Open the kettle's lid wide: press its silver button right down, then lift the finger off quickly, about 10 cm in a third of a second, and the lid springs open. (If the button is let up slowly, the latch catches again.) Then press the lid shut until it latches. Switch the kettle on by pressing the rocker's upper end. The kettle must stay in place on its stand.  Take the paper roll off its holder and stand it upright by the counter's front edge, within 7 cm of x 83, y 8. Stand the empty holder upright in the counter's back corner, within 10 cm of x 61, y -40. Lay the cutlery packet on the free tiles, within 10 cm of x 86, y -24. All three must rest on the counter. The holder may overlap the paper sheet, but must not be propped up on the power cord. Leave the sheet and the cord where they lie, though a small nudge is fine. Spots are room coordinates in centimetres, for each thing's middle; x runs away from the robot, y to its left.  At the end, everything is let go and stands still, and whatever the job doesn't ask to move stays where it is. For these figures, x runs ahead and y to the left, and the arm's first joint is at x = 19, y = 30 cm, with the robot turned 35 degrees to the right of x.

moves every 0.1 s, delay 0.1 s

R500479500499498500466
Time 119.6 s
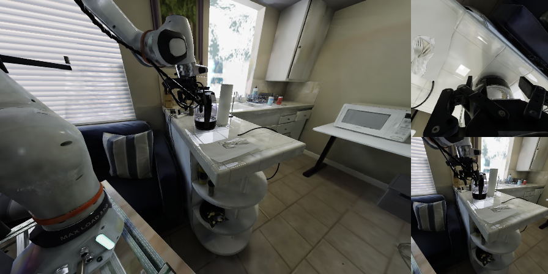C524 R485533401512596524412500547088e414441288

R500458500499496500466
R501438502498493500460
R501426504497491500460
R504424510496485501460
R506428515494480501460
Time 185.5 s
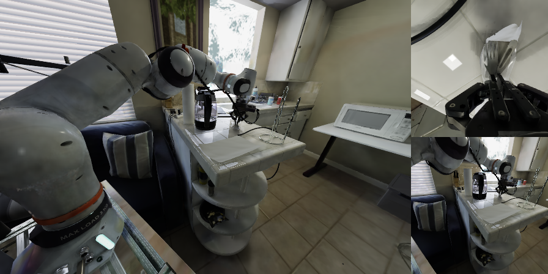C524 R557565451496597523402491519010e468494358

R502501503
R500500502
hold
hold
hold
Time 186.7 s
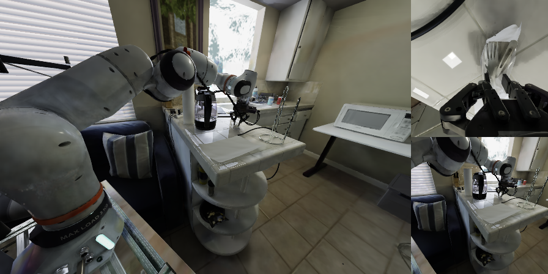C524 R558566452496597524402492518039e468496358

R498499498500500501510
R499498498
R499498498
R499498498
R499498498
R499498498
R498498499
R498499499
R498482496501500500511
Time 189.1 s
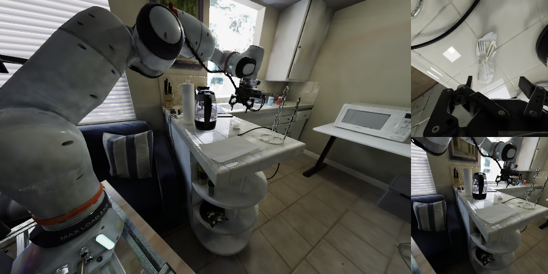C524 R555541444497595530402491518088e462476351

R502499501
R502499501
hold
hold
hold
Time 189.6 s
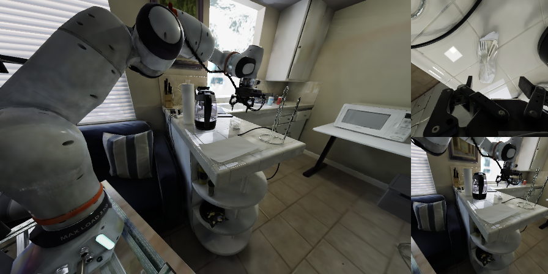C524 R556540445498595530402492518088e462476351

hold
hold
hold
hold
hold
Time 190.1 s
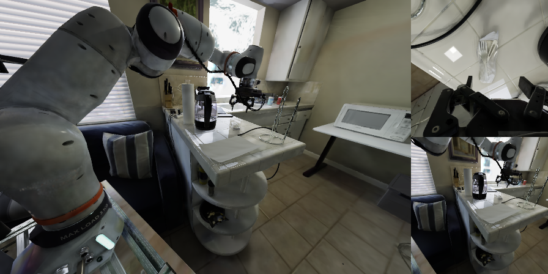C524 R556540445498595530402492518088e462476351

hold
hold
hold
hold
hold
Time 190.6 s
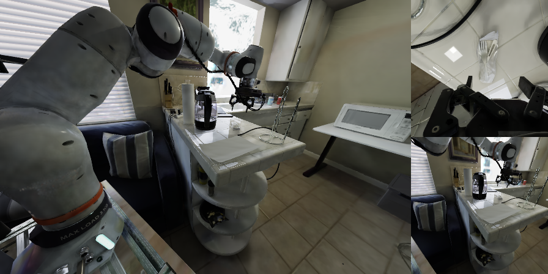C524 R556540445498595530402492519088e462476351

done
